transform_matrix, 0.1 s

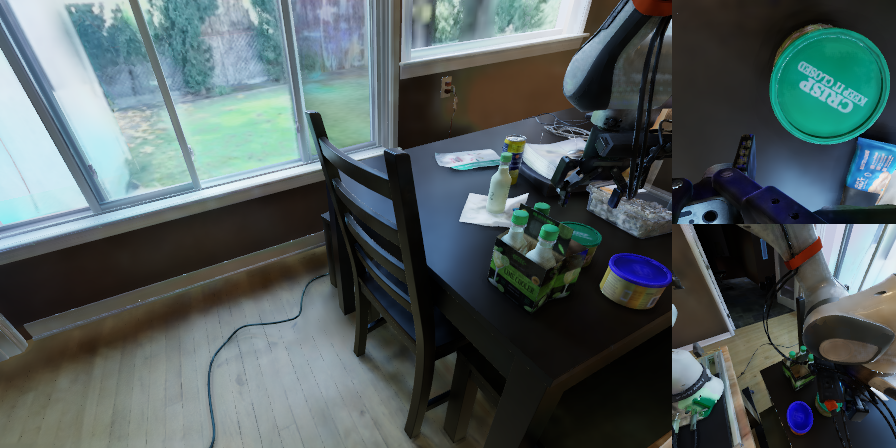R 414 -300 120, 2 0 -100, 59 81 1, 88. Camera 105 394 494, 77 -33 -54, -44 -89 -8
matrix: -0.806 0.591 0.021 0.414 0.591 0.806 -0.002 -0.300 -0.018 0.011 -1.000 0.120; gripper: 0.088

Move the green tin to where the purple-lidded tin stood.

matrix: -0.813 0.582 -0.003 0.427 0.582 0.813 0.001 -0.303 0.003 -0.001 -1.000 0.106
